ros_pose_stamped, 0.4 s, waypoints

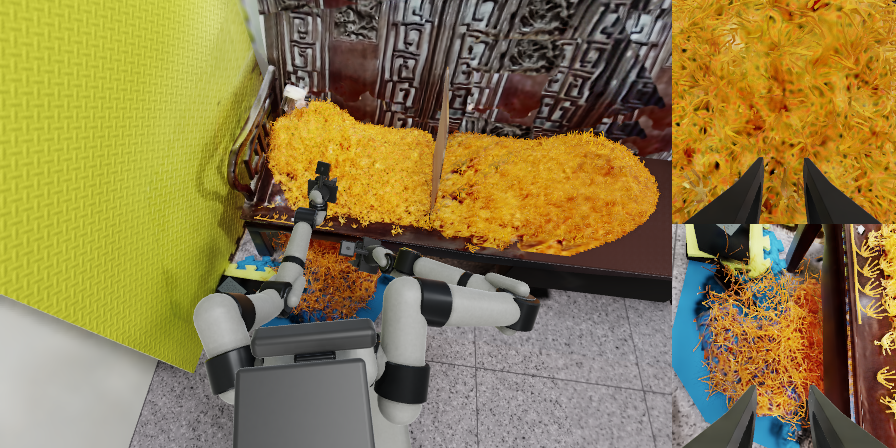R 371 -101 92, 35 55 -76, 94 -23 26, 32. L 663 -56 100, 81 -42 -41, -43 -90 6, 25. Camera -135 -32 1227, 48 -2 -88, -7 -100 -2
right_pose: {position: {x: 0.3711, y: -0.1006, z: 0.0923}, orientation: {x: -0.711, y: -0.610, z: -0.335, w: 0.103}}
right_gripper: {position: 0.0324}
left_pose: {position: {x: 0.6633, y: -0.0556, z: 0.1001}, orientation: {x: 0.822, y: -0.168, z: 0.524, w: 0.145}}
left_gripper: {position: 0.0250}

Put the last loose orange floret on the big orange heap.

right_pose: {position: {x: 0.3718, y: -0.1014, z: 0.0918}, orientation: {x: -0.708, y: -0.610, z: -0.341, w: 0.100}}
right_gripper: {position: 0.0340}
left_pose: {position: {x: 0.6548, y: -0.0349, z: 0.1301}, orientation: {x: 0.823, y: -0.174, z: 0.521, w: 0.144}}
left_gripper: {position: 0.0377}
